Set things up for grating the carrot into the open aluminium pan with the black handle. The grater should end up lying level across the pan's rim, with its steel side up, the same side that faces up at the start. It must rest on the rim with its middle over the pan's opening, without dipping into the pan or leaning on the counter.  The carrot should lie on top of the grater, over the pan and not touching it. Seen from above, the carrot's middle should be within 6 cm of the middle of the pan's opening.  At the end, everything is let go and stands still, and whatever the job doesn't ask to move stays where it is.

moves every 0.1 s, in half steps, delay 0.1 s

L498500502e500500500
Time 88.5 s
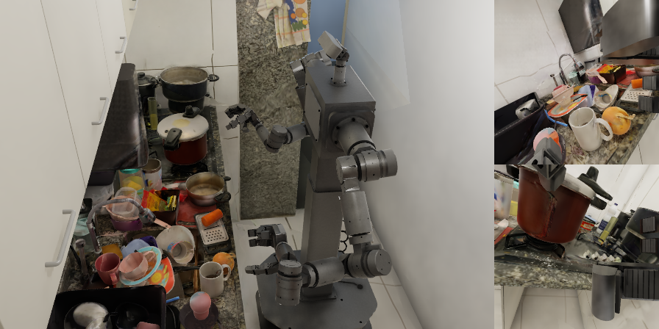C534 R480777752406533491499470404124e574778741 L502776536408537489489502599129e581762508

L490494503502498502500e498500502
L483492508504494502500e498502504
L474490513508492503500e498502504
L466486519510492505500e495502506
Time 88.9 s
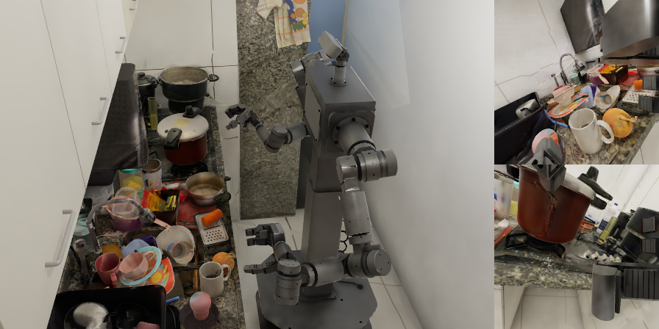C534 R480777752406533491499470404124e574778741 L498775539408536487485498599129e580762509

L461484522510490505500e493502505
L455480527512488503500e493504507
L450476531516486504500e491504509
L448474533517486506500e493504511
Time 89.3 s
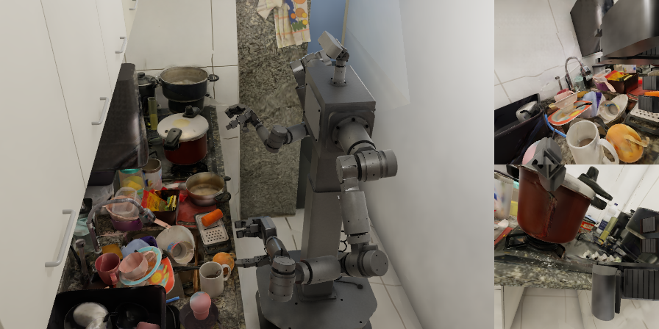C534 R480777752406533491499470404124e574778741 L490772544408535482478490597129e579763511

L446472535520484504500e491504511
L444468538522482502500e491504511
L444466538524482503500e489504513
L441464540526482501500e489504513
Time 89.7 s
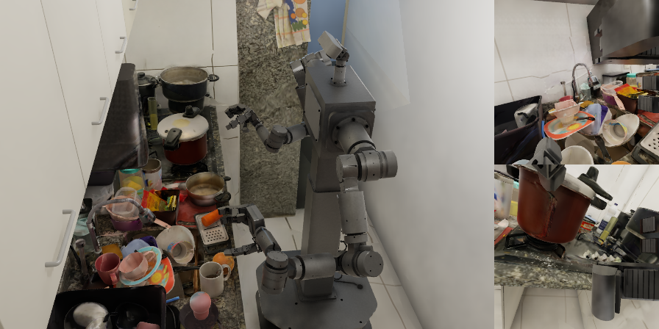C534 R480777752406533491499470404124e574778741 L478767552410536477466475591129e578764513

L443462542528482499500e487504513
L446460539530480497500e488504515
L448462539531480493500e488504515
L449464541533480491500e486502515
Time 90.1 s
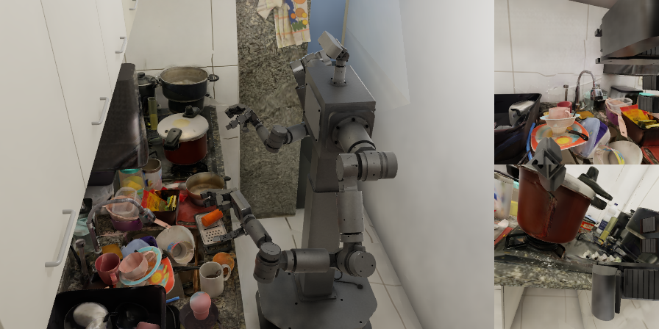C534 R480777752406533491499471404124e574778741 L466760562415545473453458578129e576765517

L454468539533480491500e488502515
L458472540535480488500e486502515
L460476538536482484500e486502515
L464482536534482481500e484500514
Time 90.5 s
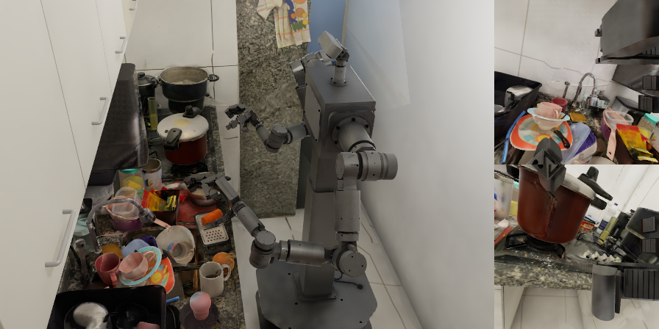C534 R480777752406533491499471404124e574778741 L457755571424559474438446557129e573766520

L470488535534482481500e487500513
L476496538535484478500e486500515
L480504538533484475500e484500514
L484508539531484475500e485498512
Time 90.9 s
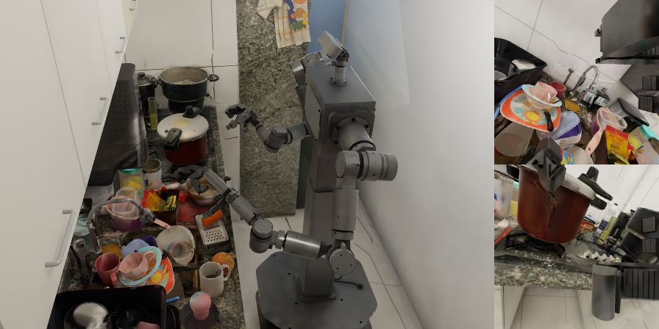C534 R480777752406533491499471404124e574778741 L452755581440578483422447533129e570766523

L492516539529486471500e485498512
L496522536527486471500e485498510
L502526536525488472500e487496511
L508530537523490470500e487496509
